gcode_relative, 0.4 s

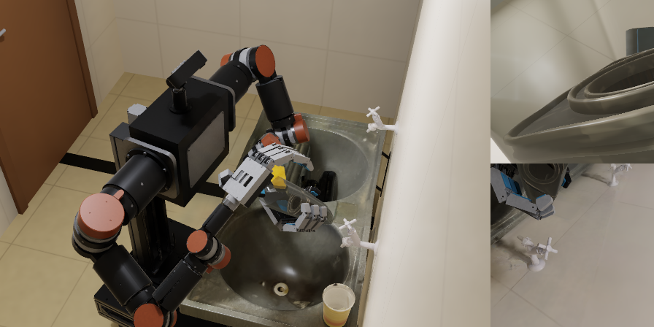R 461 -121 467, 46 44 -77, -66 -41 -63, 109, tips -101 -43 147, -144 -175 141, -114 -189 139, -86 -207 137. L 530 53 284, 49 29 82, 45 -89 5, 56, tips -108 63 136, -113 137 143, -81 146 139, -48 151 132. Base. Head 0 43. Camera 971 -1257 1720, -34 64 -69, 88 47 0

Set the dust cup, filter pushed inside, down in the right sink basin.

T1 G91 G1 X1.0 Y-1.1 Z1.9 A0.0 B0.0 C0.0 S109.3
T2 G91 G1 X-29.3 Y36.3 Z-90.2 A-16.0 B6.5 C-0.4 S24.5
T2 M100 (thumb) 0.1 0.9 -0.5
T2 M100 (ring) 0.6 -1.1 -0.5
